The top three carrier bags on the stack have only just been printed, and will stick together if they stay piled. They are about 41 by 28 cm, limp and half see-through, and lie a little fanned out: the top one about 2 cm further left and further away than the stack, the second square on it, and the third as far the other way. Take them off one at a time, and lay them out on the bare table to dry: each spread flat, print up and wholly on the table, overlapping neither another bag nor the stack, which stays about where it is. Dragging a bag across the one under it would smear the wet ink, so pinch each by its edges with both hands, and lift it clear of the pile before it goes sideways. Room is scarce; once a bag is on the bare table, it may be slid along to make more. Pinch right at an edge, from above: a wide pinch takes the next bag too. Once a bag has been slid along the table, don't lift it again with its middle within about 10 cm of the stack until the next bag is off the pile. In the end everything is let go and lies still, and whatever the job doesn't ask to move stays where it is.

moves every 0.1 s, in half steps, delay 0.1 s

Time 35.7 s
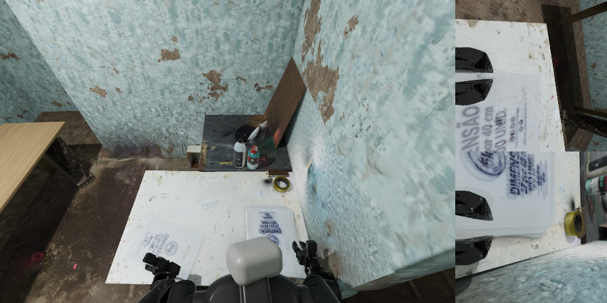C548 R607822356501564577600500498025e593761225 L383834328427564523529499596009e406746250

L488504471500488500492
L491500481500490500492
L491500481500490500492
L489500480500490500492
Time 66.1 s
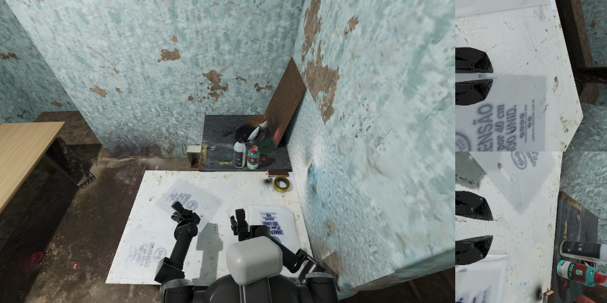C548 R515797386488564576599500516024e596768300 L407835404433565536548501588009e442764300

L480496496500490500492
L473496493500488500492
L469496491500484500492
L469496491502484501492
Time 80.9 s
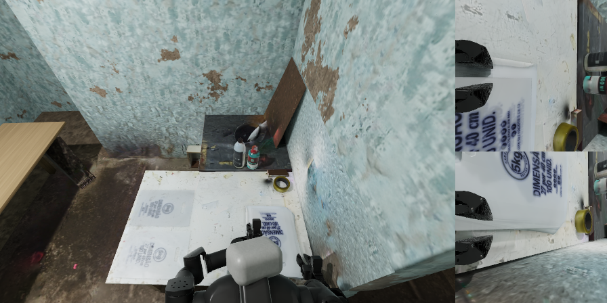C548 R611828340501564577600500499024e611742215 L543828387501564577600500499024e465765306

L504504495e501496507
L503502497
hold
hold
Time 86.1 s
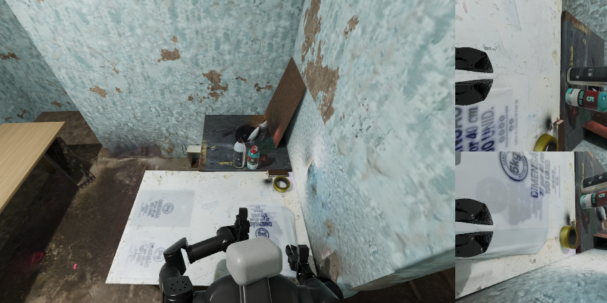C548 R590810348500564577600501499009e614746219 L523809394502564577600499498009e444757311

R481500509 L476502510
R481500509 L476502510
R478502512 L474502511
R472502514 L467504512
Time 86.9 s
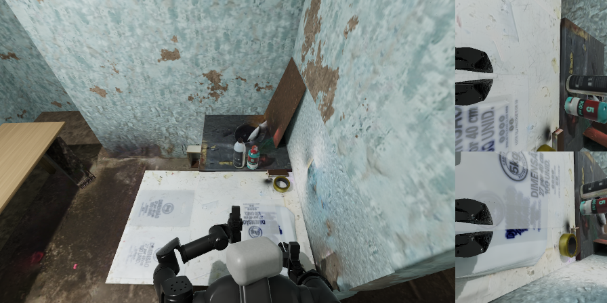C548 R581811351500564576600501499009e611753225 L514810397502564577600499498009e437755309

R472500514 L467504512e485500489
R472502514 L465506511
R481502509 L475504509
R481500509 L475504509
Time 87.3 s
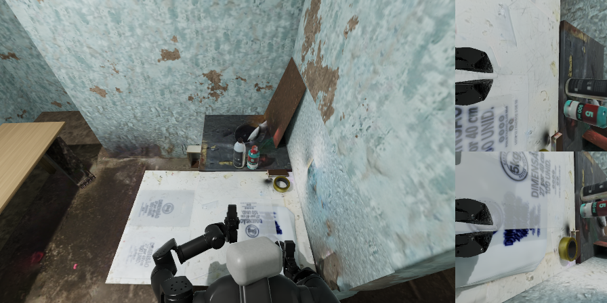C548 R576812354500564577600501499009e609756227 L509810399502564577600499498009e434755308

R478502510e500514520 L472506510
R472500514e499518523 L465506511
R472500514 L465506511
R480500511 L473504508
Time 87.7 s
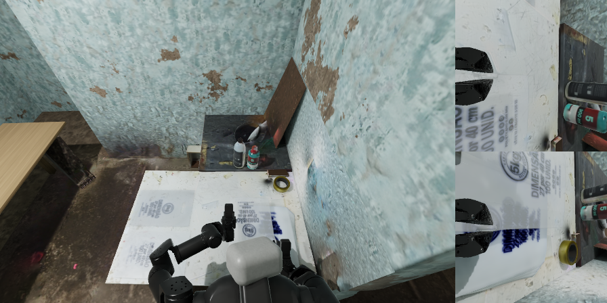C548 R571813355500565576600501499009e608759231 L504811401503564577600499497009e431754307

R480500511 L473504508
R478500512 L472504510
R472500514 L467504512
R472500514 L467506512
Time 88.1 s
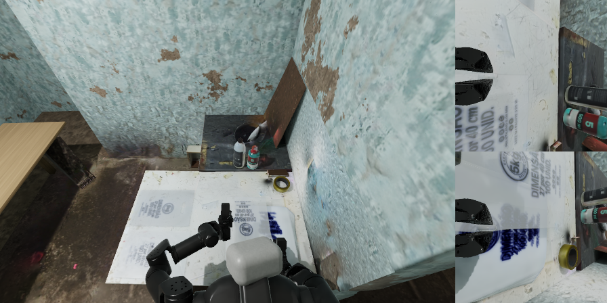C548 R566813357500565576600501499009e606762234 L499812403502564577600499498009e429752306

R480498511e504510521 L475504509
R482498512e508508523 L475504509
R479500513 L472504510
R472500514 L465506511
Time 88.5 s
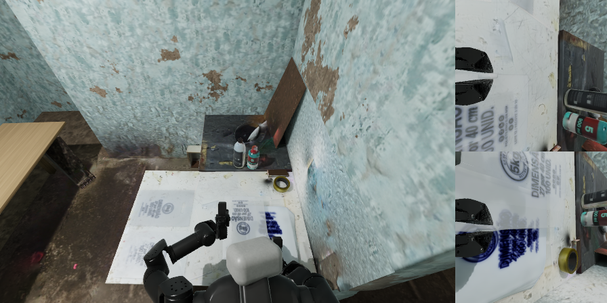C548 R562814359500565576600501499009e604765237 L495812405502564577600499498009e426751306

R472500514 L465506511
R480498511 L475504509
R480498511e502508520 L475504509
R478500512e503510525 L472504510
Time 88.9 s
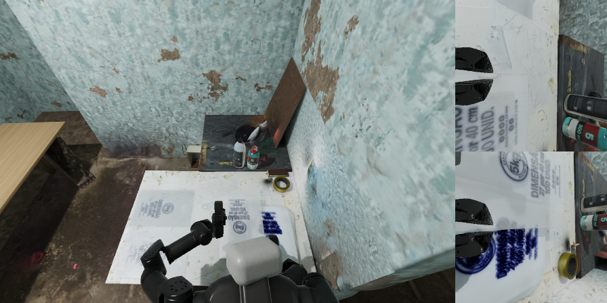C548 R557815360501565576600501499009e602767240 L491813406503564577600499497009e424750305

R472498514 L465504511
R472498514 L465504511
R482498512 L475504509
R482498512 L475504509
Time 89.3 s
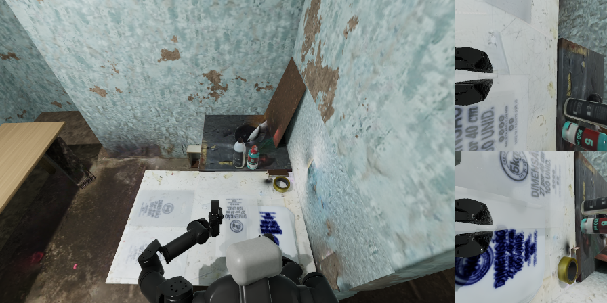C548 R552815362500565576600501499009e600769245 L485814408502564577600499498009e422748304

R478500512e502508527 L472504510
R472500514e504510532 L465504511
R472500514 L465504511
R482498512 L473504508
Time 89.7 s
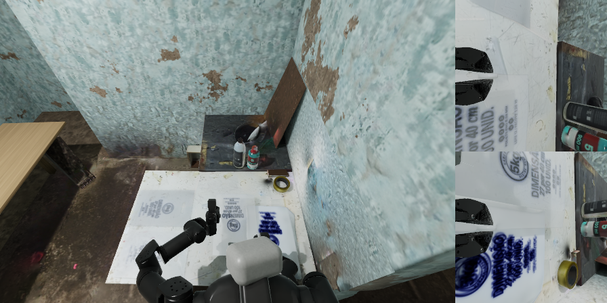C548 R547816364500565576600500499009e599771248 L480814410503564577600499497009e420747304

R480498511 L473504508
R478500512 L472504510
R472498514e499508532 L465504511
R474498515e504508536 L465504511
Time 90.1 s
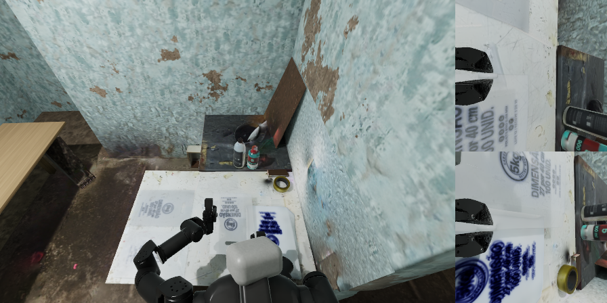C548 R543817366500565576600501499009e596772252 L476815412502564577600499497009e418746303

R482498512 L475504509
R482498512 L475504507
R478500512 L470506509
R472500514e496506531 L465506511
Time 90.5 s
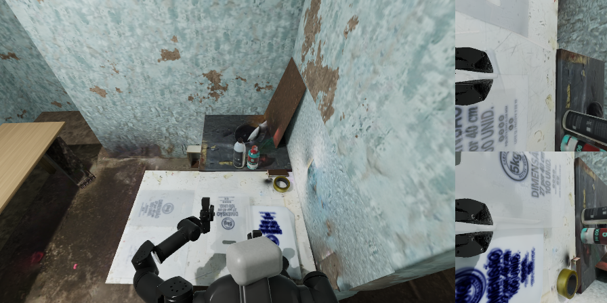C548 R538817368500565576600501499009e596774257 L471816414503564577600499498009e417745303

R474500515e501506535 L465506511
R484500513 L475502509
R482502512 L475506507
R479506513 L473510508
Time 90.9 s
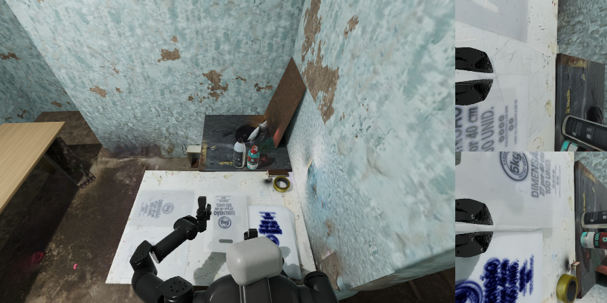C548 R534818370500565576600500499009e594775261 L467817415503564577600499498009e416744303

R475506513e498504530 L468514510
R475506513e503502534 L468514510499498502492
R485504511 L475510507
R485508509 L478512506
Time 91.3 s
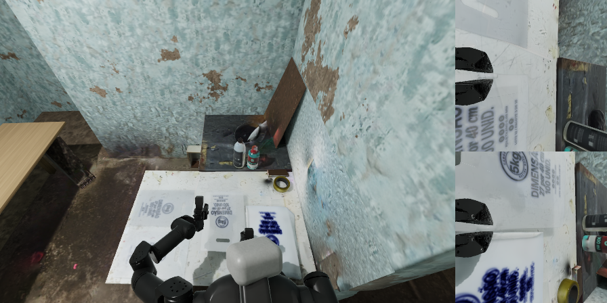C548 R529820372500564576600501499009e592775266 L462819417502564577600499498009e416744302

R483514510 L477516508
R480516511e499500528 L473520508
R480516511e504500532 L474522506
R487510510 L481518505
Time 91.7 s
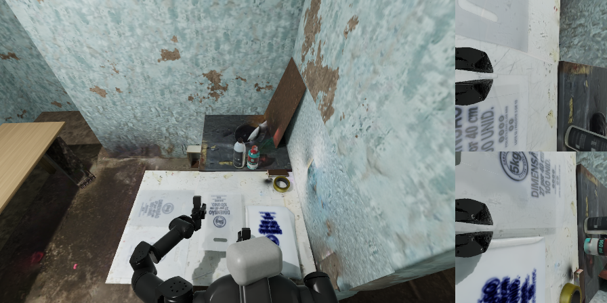C548 R525823373500564576600501499009e591776269 L458822419502564577600499498009e416744303

R490512509 L483518504
R490514509 L484520502
R489516506e503498523 L482522501
R489514506e508498527 L482520501
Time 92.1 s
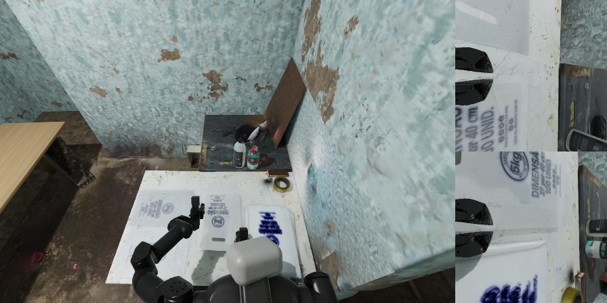C548 R522826374500565576600501499009e590776272 L455825420502564577600500498009e417745303

R492512508 L487518501
R493510506 L487518501
R493508506 L489516500
R496508505 L490514498
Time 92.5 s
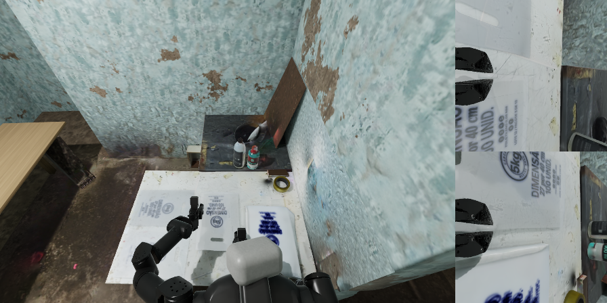C548 R521829375500565576600501499009e590776275 L453827421502564577600500498009e418745303

R498508506e512496522 L494514498
R498508504e513496525 L494516498
R500508504 L497516497
R498508504 L497514497
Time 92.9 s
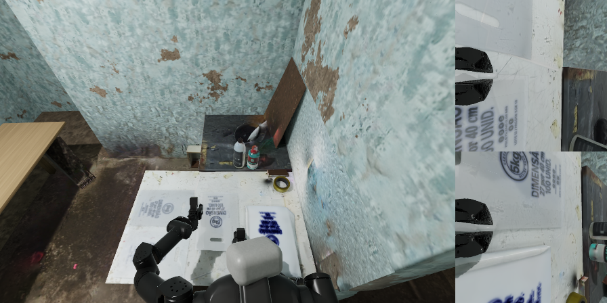C548 R520831375500564576600501499009e590775278 L453829421501564577600500499009e418746303

R498508504 L497514497
R498504506 L497514497
R498506504e509496519 L497514497
R498506504e510496522 L498514495
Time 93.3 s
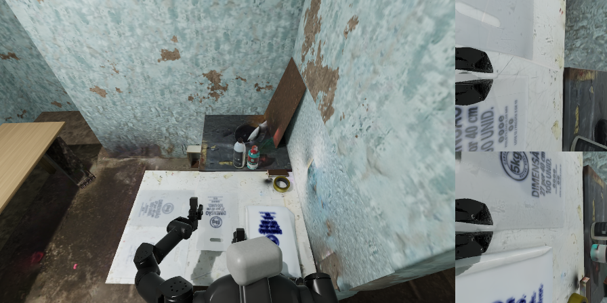C548 R519832375500565576600501499009e590775279 L452830421501564577600500499009e419746303

R498506504 L500514496
R498506504 L500514496
R498506504 L500516496
R498506506 L498516495
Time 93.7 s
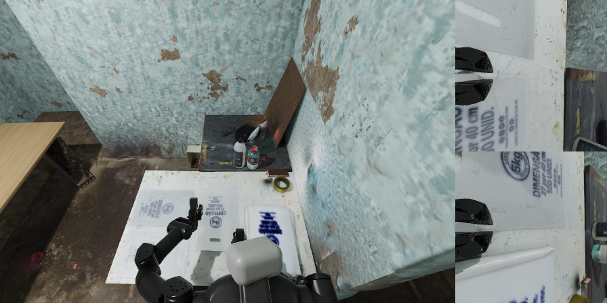C548 R519834376500564576600500499009e591775281 L452832421501564577600500499009e420747304

R496506505e506496518 L498516495
R498502504e508496516 L500512494
L502508494
L502508494
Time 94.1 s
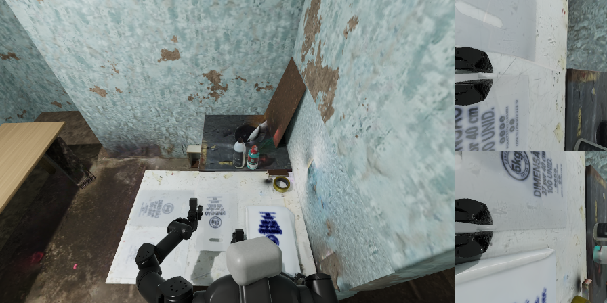C548 R518835376500564576600500499009e591775282 L451833421501564577600500499009e420747304

L502508494
L502508494
L502506494
L502504496
L501504498
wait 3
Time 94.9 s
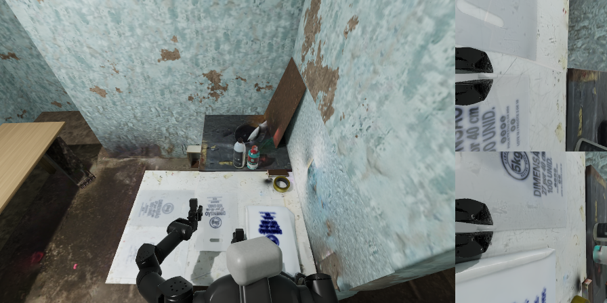C548 R519835376500564576600500499009e591775283 L452833421501564577600500499009e420748303

hold
R500498500500500500517 L501498498500500500517
R500498500500500500517 L501498498500500500517
R498480499500500500514 L500478500500500500514
R494462498500500500506 L501458503501500498507
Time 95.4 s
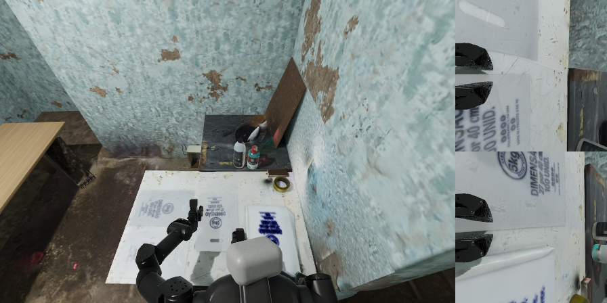C548 R519834376501564577600499499023e592774283 L452834419501565576600501499022e419746303

R494436500 L501428507
R496420498e516494518 L500406511
R496416500e515494517 L500402511
R495420502 L500408511
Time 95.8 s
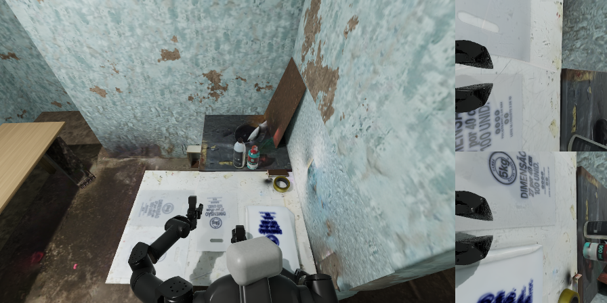C548 R519819376502564577600499498024e593774285 L452819420501565576600500499024e414742302

R494454500 L501444507
R497484501 L501472509
R497502497 L500492504
R497504497 L501494503
